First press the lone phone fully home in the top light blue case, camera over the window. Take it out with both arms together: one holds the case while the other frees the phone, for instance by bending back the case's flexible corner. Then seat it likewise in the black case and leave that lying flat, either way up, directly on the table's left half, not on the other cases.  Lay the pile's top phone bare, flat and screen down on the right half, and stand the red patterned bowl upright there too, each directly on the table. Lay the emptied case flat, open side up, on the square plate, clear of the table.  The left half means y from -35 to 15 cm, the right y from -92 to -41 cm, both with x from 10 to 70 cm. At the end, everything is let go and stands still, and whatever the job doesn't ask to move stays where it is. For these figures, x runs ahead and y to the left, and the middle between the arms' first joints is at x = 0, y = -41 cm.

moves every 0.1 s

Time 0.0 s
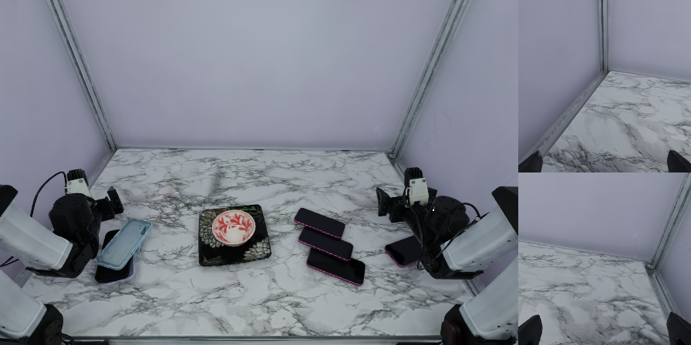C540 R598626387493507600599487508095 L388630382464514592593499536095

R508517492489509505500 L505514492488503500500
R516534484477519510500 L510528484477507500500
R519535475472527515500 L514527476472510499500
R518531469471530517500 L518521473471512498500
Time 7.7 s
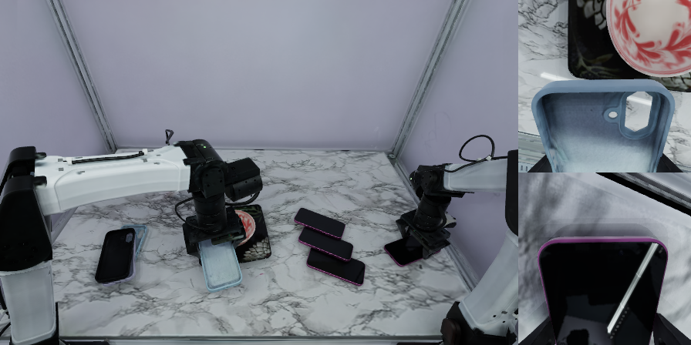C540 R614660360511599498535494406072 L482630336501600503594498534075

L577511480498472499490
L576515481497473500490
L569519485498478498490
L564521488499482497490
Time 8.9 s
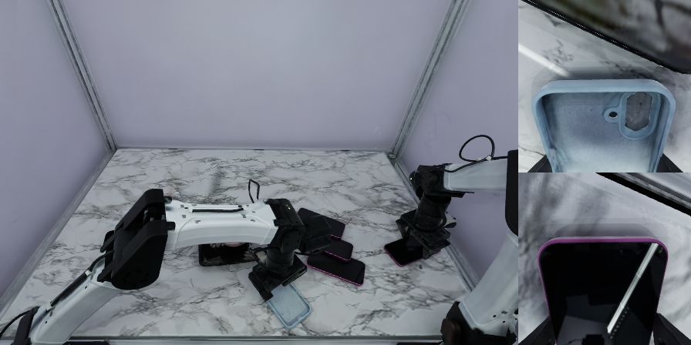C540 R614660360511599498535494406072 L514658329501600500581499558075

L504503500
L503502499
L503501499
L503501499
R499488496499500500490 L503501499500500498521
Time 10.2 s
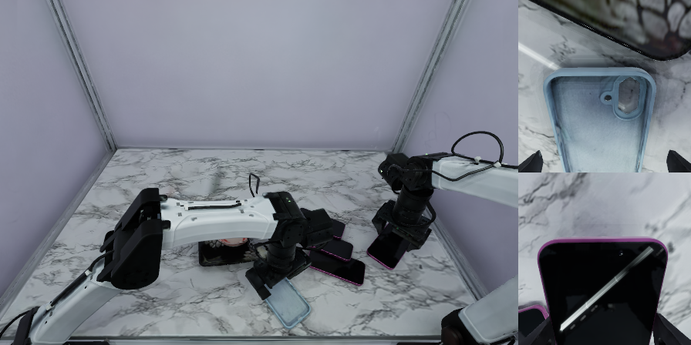C540 R591644354509599506570497429072 L514654329501600501581498559094

R425501460495454499490 L488446504501505497500
R426503462496454499490 L461458509501509499500
R426503463497454499490 L442459515502512499500
R425504465497453499490 L423461520502513499500
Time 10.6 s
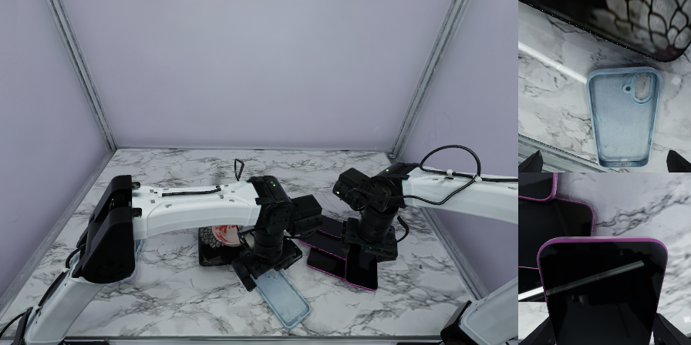C540 R564643341506600507597495477072 L504642329501600499584499554094

R422505469498453499490 L422461527503514496500
R420507472498452499490 L422470526503515496500
R419509472499452500490 L422479523502517497500
R422511474499455501490 L422487521502518499500
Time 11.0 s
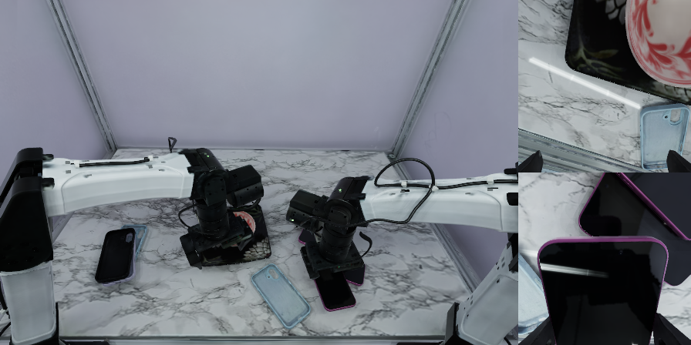C540 R540645330505600506597493525072 L477634336503600501588497547094

R424512476500458502490 L422490522502518499500
R438513482500467502490 L422493522502519499500
R451513487501475503490 L422495521502520499500
R471516493501485502490 L422499521502520499500
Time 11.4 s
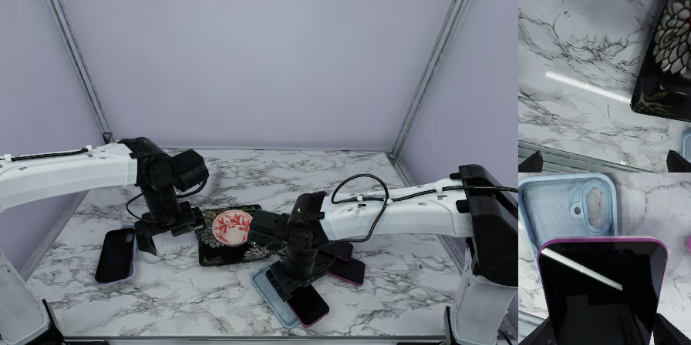C540 R523649324502600506584495554072 L452633343503600501592497538094

R484519496500492501490 L422502520502521498500
R490515498500495500490 L423507520502521499500
R492512499500497500490 L424510521503520499500
R494509498500497500490 L430513519503518499500
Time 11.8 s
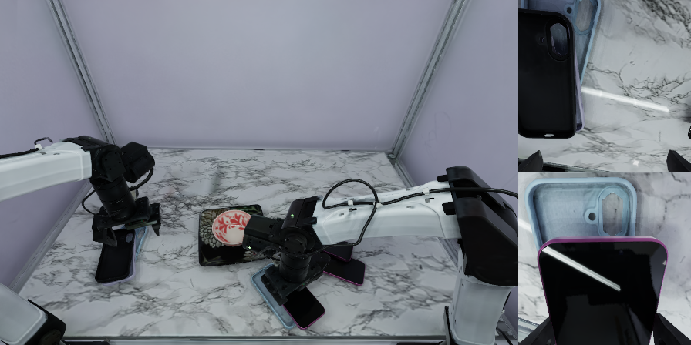C540 R521651324502600506583495556072 L426636349504600501595496530094

R494507498 L436514517502516499500
R494507498 L452511512501512499500
R495507498 L466507508501508499500
R495506498 L483504504500506499500
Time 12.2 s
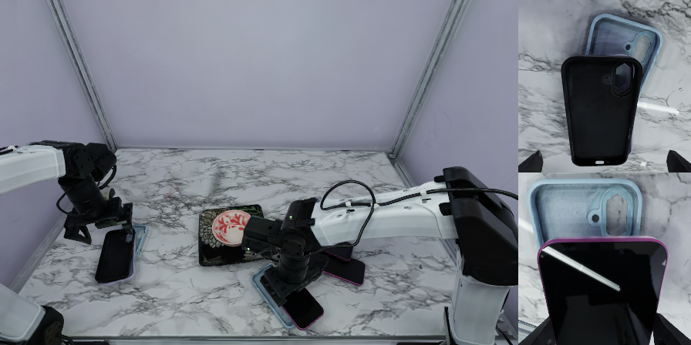C540 R521652324502600506582495557072 L410639352504600502596495527094

R497504498 L494503502500506499500
R498502499 L499501501499505499500
L500501500499504499500
L499501500499503499500
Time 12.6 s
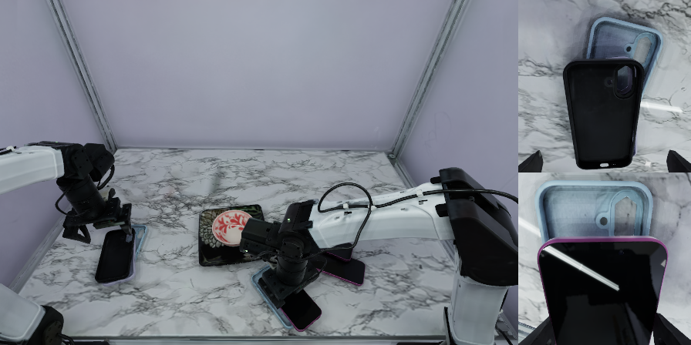C540 R520653324501600507581495558072 L409640352505600502597495523094

hold
hold
hold
hold
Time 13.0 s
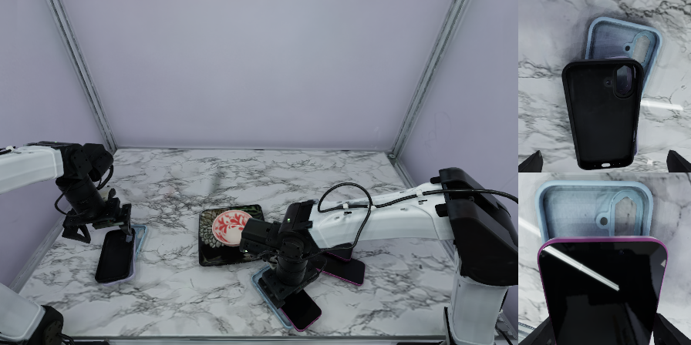C540 R520653324501600507581495558072 L409640352505600502598494521094

hold
hold
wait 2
R498503504 L500507503501498503500
R494506507 L501515506502497506500
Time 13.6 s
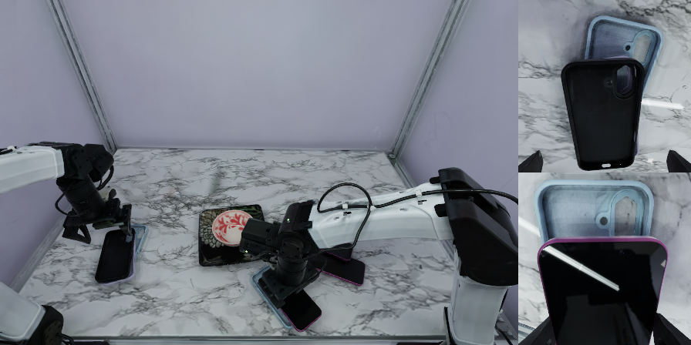C540 R520653324501600507581495558072 L409640352506600501598494521094

R490509511 L502521506502498506500
R485508514 L502525504501498506500
R482505516501501503490 L501523503501499504500
R482503517502501504490 L500521504502499504500
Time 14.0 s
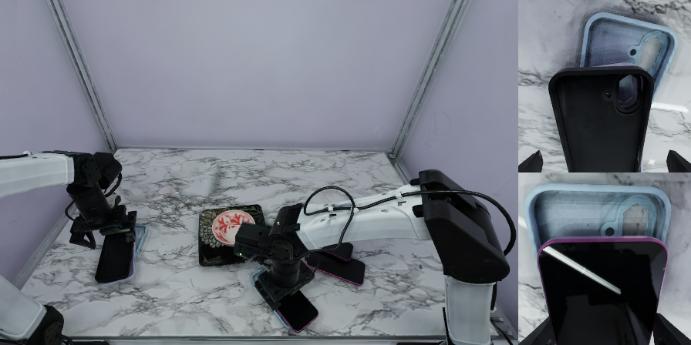C540 R518657325505600505580493559072 L410647353503600500598497522094

R485503516502501504490 L499520501502499503500
R488503514502501504490 L499519499501499503500
R489502512502501504490 L499513499501499503500
R489502512502501504490 L499508501501499503500
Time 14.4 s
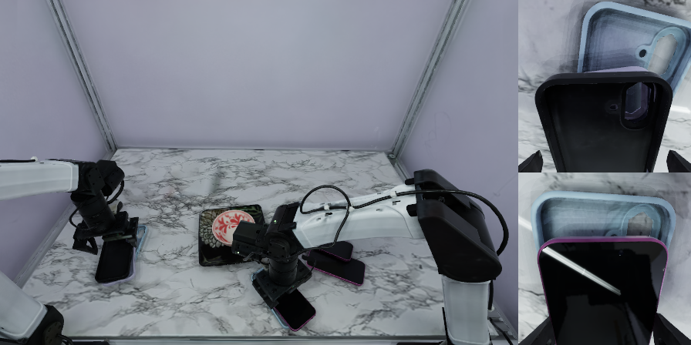C540 R517657325505600504580493559072 L410652352502600499598498522094

R489502512503501504490 L500504502501499503500
R490502512503501504490 L499503501
R490501512503501505490 L500502500
R490501512503501505490
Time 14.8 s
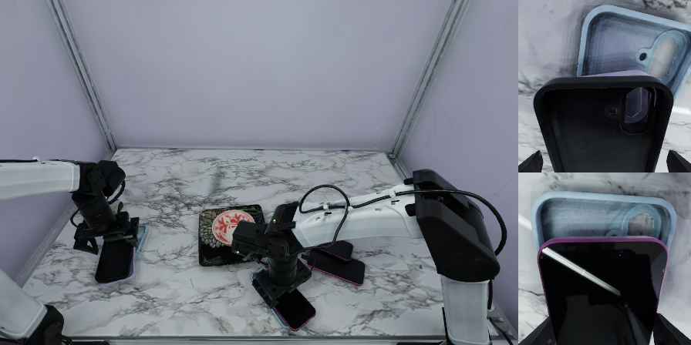C540 R517657325505600504580493559072 L410652352502600500598499522094

R490501512503501505490
R490501512503501504490
R490501512504501504490 L498501499
R490501512504501504490 L499501499
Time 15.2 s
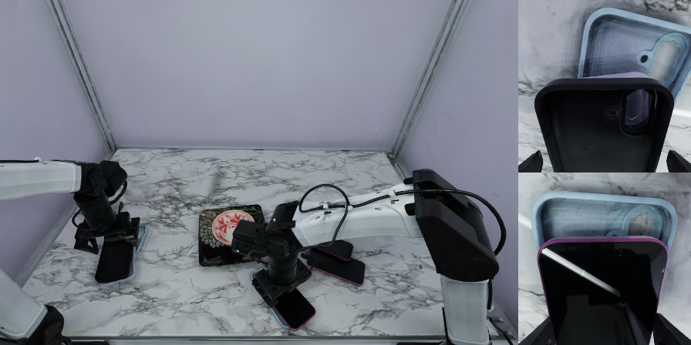C540 R517657326505600503581494559072 L410652353500600500597500523094

R490501511504501504490
R490501511504501504490
R490501511504501504490
R490501511504501504490
R490501511504501504490
R489502515504504504490 L500500500500500499464
R487502519504507504490 L500500499500500499464
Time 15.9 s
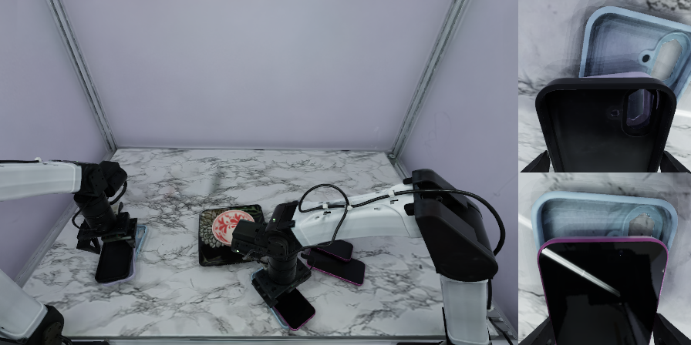C540 R517657326505600503581494559072 L409652353500600500597500523083

R487502518504507504490 L500500499500500499476
R488502517505506504490 L500500500500500499485
R490502515505504504490 L500500499500500500485
R491502514505503504490 L500500499500501500485
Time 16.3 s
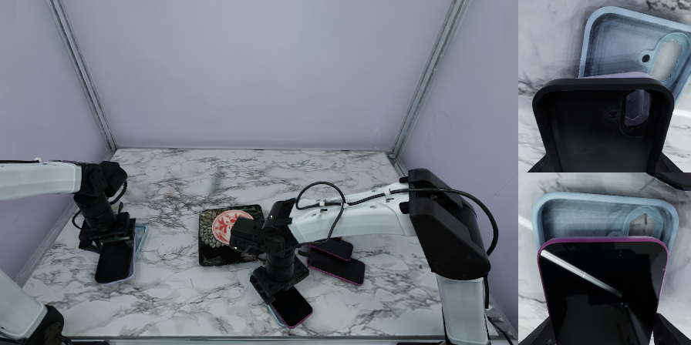C540 R516657327505600502582494556072 L410653353500600500597500523075

R491502514505503504490 L500490495498500500490
R491502514505503504490 L499481491496500500490
R491502514505503504490 L503469495497499500490
R491502514505503504490 L507458500499498499490
R491502514505503504490 L527460517503498498490
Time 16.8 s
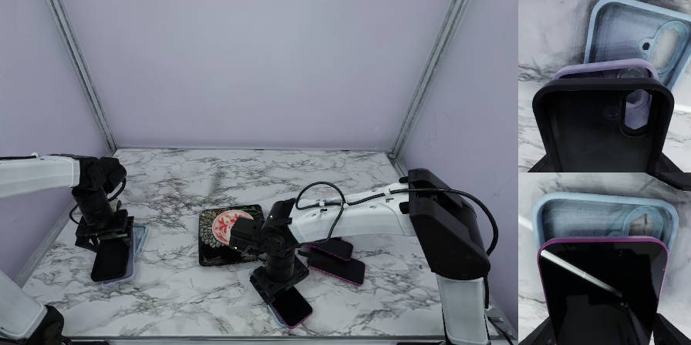C540 R516657327505600502582494556072 L410647352499600497597501523075

R491502514505503504490 L546467528505498497490
R491502514505503504490 L562485532504499496490
R491502514505503504490 L568502534501499495490
R491502514505503504490 L559515529500499496490
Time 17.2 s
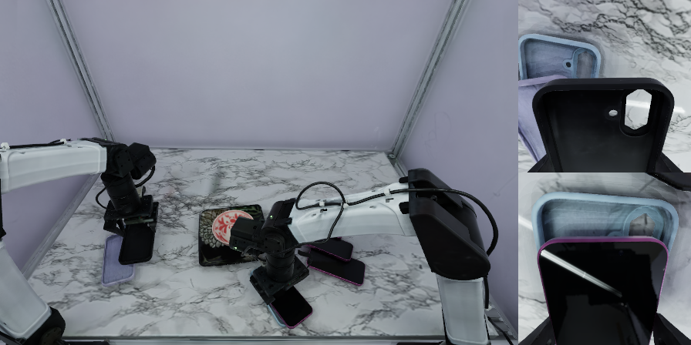C540 R516657327505600502582494556072 L425643359501600500598499519075

R491502514505503504490 L552519528501499496490
R491502514505503504490 L537515522503499496490
R491502514505503504490 L526511517503499497490
R491502514505503504490 L516503513503499497490
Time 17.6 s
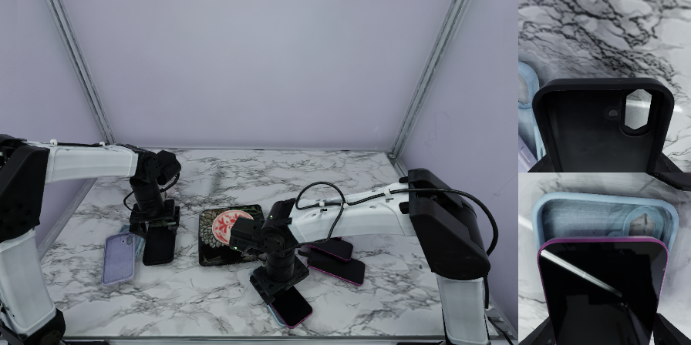C540 R516657327505600502582494556072 L436652363501600497598499518075

R491502514505503504490 L512497511503499497490
R491502514505503504490 L510494510503499498490
R491502514505503504490 L509493509503499498490
R491502514505503504490 L509494509502499498490
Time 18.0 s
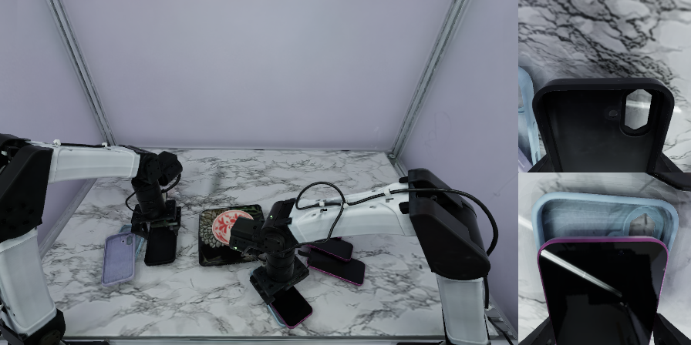C540 R516657327505600502582494556072 L436653364502600497598499518075

R491502514505503504490 L508494509502499498490
R491502514505503504490 L507494508
R491502514505503504490 L504497503
R491502514505503504490 L502499500
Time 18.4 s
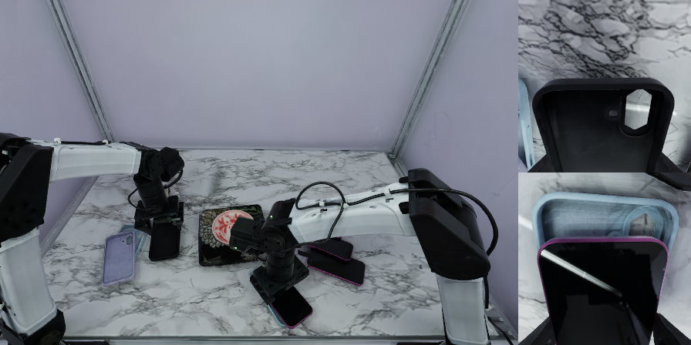C540 R516657327505600502582494556072 L439651366503600500598497519075

R491502514505503504490
R491502514505503504490
R491502514505503504490
R491502514505503504490
R491502514505503504490
R490502517505506504490 L500505501501500500490
R488502520505509504490 L501511503502500499490
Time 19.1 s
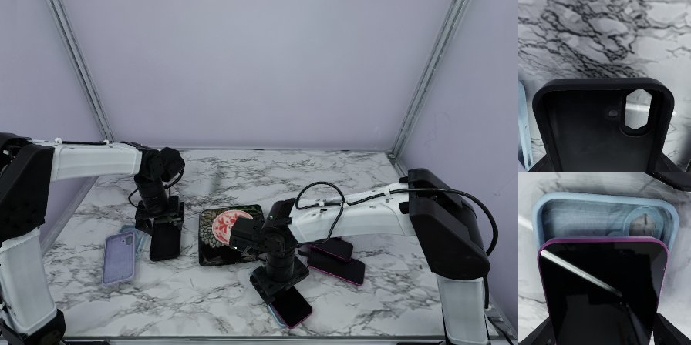C540 R516657327505600502582495556072 L439651366504600500598496519075

R488502519505509504490 L501516503
R490502518506507504490 L500522501
R492502515506505503490 L497525495499500501490
R493502514506504503490 L496525492497500501490
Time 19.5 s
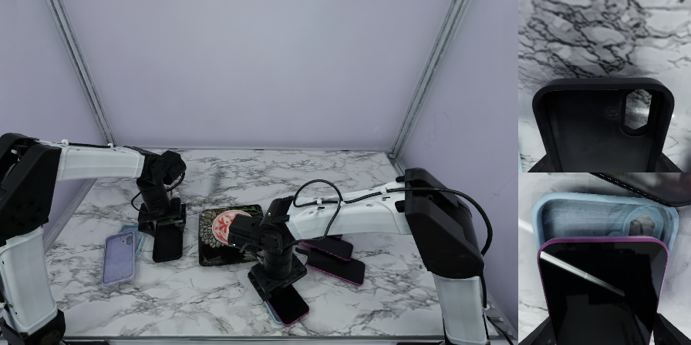C540 R515657328505600501585495552072 L439655368504600501598496519075

R493502514506503503490 L496518493
R493502514506503503490 L497513494
R493502514506503503490 L497509494
R493502514506503503490 L497508494
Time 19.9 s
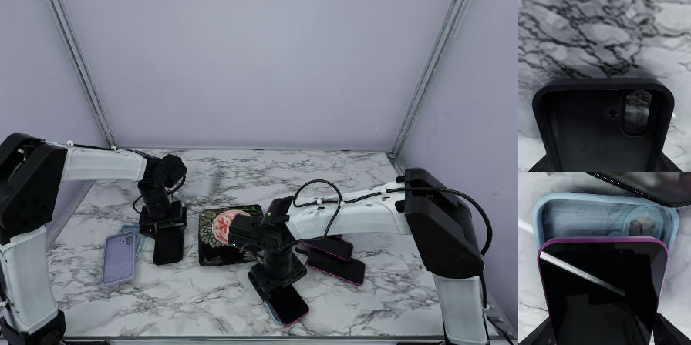C540 R515657328505600502585495552072 L439657367504600501598496519075

R493502514506503503490 L496507493499500501521
R493502514505503503490 L496507494499500501521
R493502514505503503490 L496506494499500501519
R493502514506502503490 L498503497
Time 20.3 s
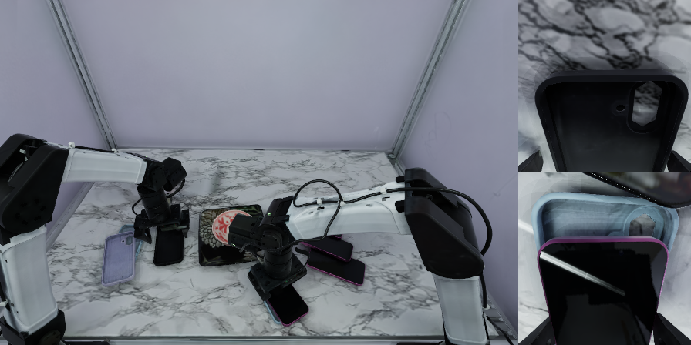C540 R515657328505600502586495552072 L439659366504600499598497519094

R493502514506502503490
R493502514505502503490
R493502514505502503490 L500498501
R493502514505502503490 L498487496498500501500
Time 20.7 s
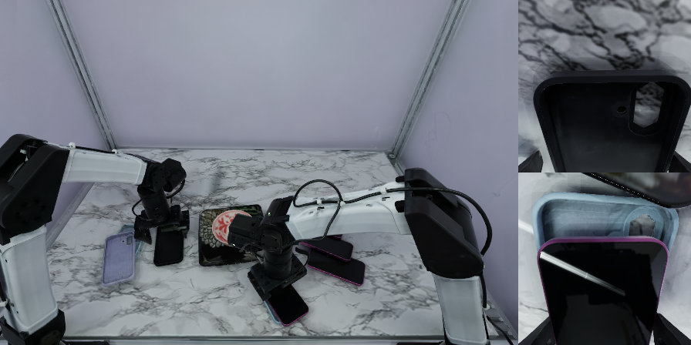C540 R514657328505600502586495551072 L439659366504600499598496519094

R493502514506502503490 L495475491496500502500
R493502514506502503490 L496460493497500502500
R493502514506502503490 L498445498
R493502514506502503490 L502443506503500499500
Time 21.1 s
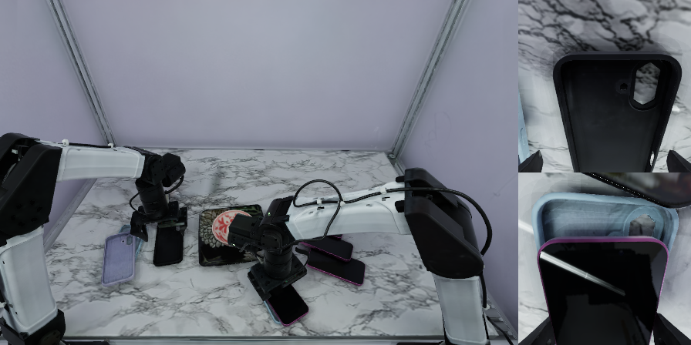C540 R514657328505600502586495551072 L438652365502600496598498520094

R493502514505502503490 L503449508505500498500
R493502514505502503490 L501466503503500499500
R493502514505502503490 L499479500
R493502514505502503490 L499486499
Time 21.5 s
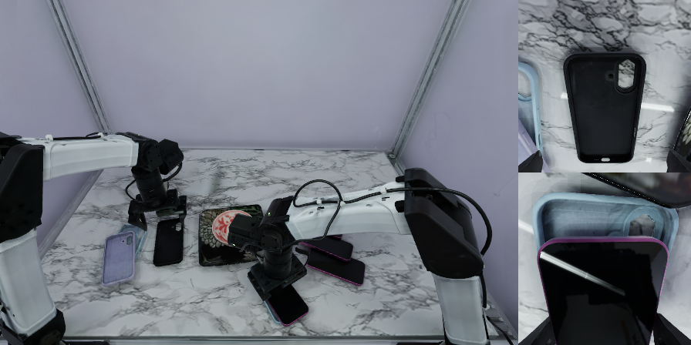C540 R514657328505600502586495551072 L439645366503600499598497519094

R493502514506502503490 L500487501
R493502514505502503490 L500487503
R493502514505502503490 L501487503
R493502514506502503490 L501488503
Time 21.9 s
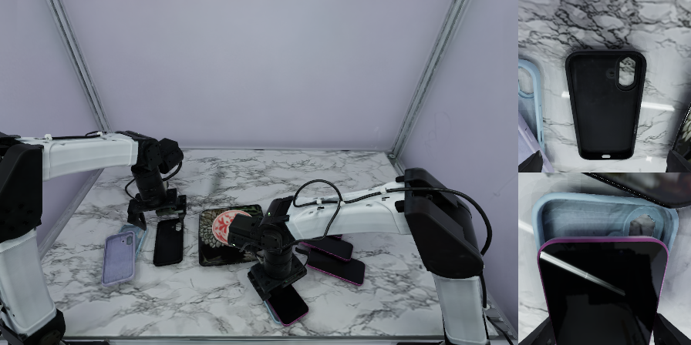C540 R514657328505600502586495551072 L439644366503600498598497519094

R493502514505502503490 L501490502
R493502514505502503490 L500494501
R493502514505502503490
R493502514506502503490
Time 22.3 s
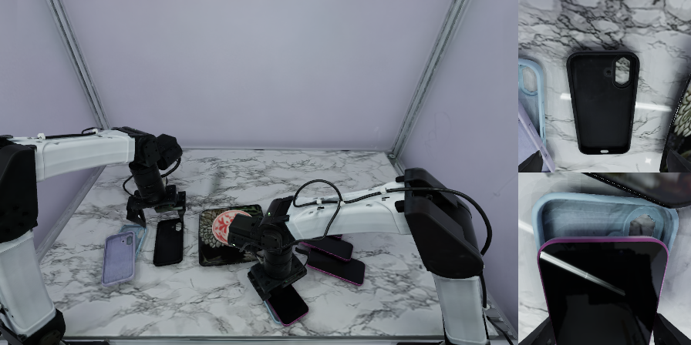C540 R514657328505600502586495551072 L439641366504600500598496519094

R493502514506502503490
R493502514506502503490
R493502514505502503490
R493502514505502503490
R493502514505502503490
R493502514505502503490
R493502514506502503490
R492502517506504503490
R490502520506505503490
R488503523506507503490
R488503524505507502490
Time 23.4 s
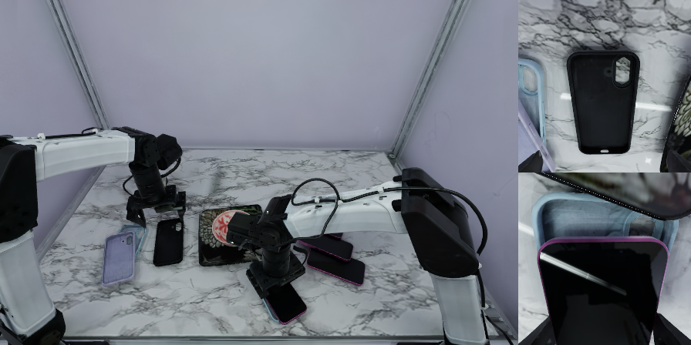C540 R513657329505600502587495549072 L439641366504600500598496519094

R490503521505506502490
R492503518505504502490
R494503515505503502490
R495503514505502502490
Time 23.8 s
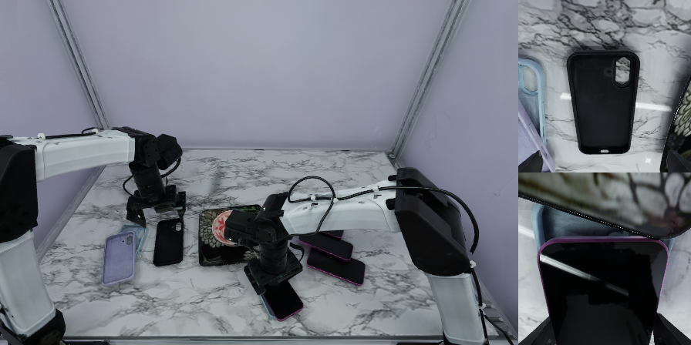C540 R512657331505600502588495547072 L439641366504600500598496519094

R495503514505502502490
R495503514505502503490
R495503514505502503490
R495503514505502502490
R495503514505502503490
R495503514505503503490
R495503514505502502490
R495503514505502502490
R495503514505502503490
R495503509505502503490
R495503503505502503490
R496503504505502502490
R496503504505502502490
R496503504505502502490
R496503504505502502490
R496503504505501502490
R496503504505501502490
R496503504505501502490
R496503504505501502490
R496503504505501502490
R496503504505501502490
R496503504505501502490
R496503504505501502490
R496503504505501502490
R496504500505501502490
R496504496505500502490
R496504496505501502490
R496504497505501503490
R497504499505501503490
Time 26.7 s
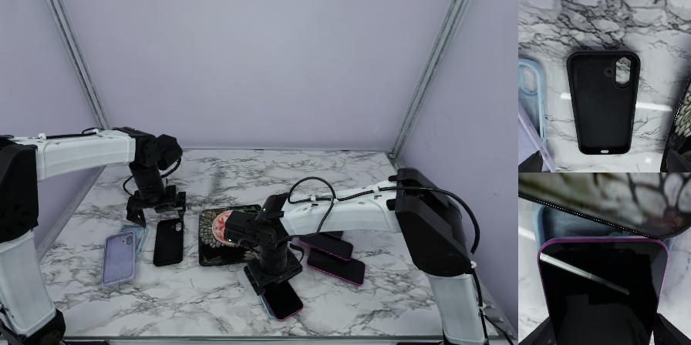C540 R512657331505600503588495547072 L439641366504600500598496519094

R497504499504501502490
R497504499504501502490
R497504499504501502490
R497504498504501502490
R497504499504501502490
R497504499504501502490
R497504499504501502490
R497504499504501502490
R497504499503501502490
R497504499503501502490
R499504496503501502490
R500504493504500502490
R500505493503500502490
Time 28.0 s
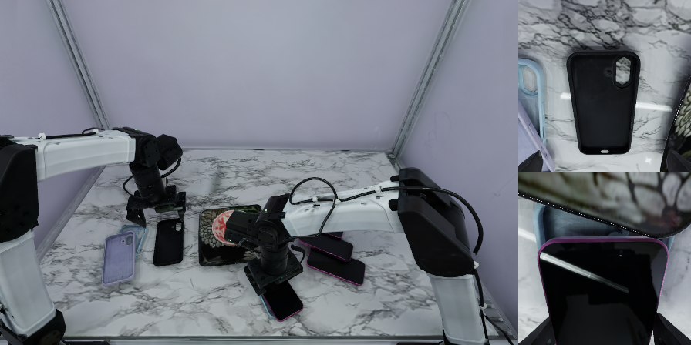C540 R512657331504600504588495547072 L439641366504600500598496519094

R500505495503500501490
R500505495
R500505495
R500505495
R500505494
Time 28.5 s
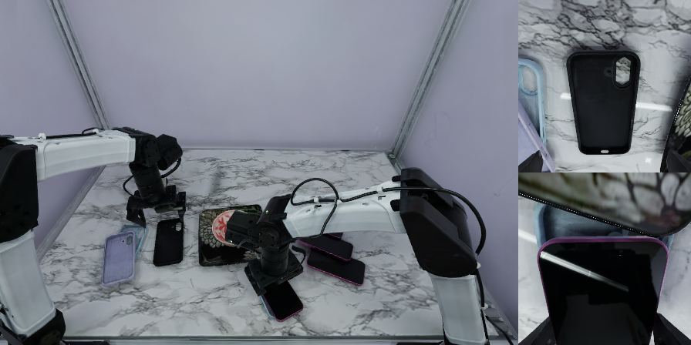C540 R512657331503600505588495547072 L439641366504600500598496519094

R500505495
R500504495
R500504495
R500504495
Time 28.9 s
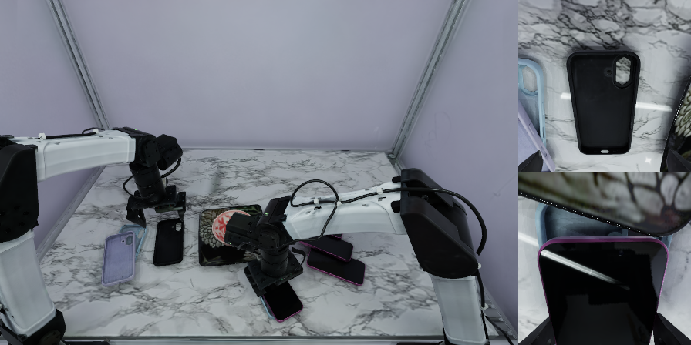C540 R512657331503600506588494546072 L439641366504600500598496519094

R500504495
R500504495
R500504495
R504504491500498501490
R507504488500495502490
R511504484500493501490
R516504480499491500490
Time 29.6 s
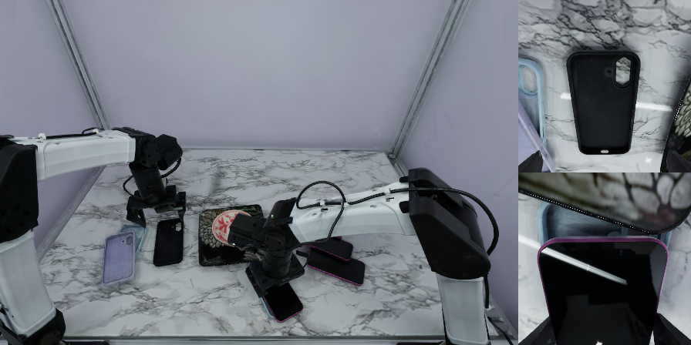C540 R512657331499600509588497547072 L439641366504600500598496519094

R520504476498490497490
R525505473497489495490
R530507471495490492490
R535508468494490490490
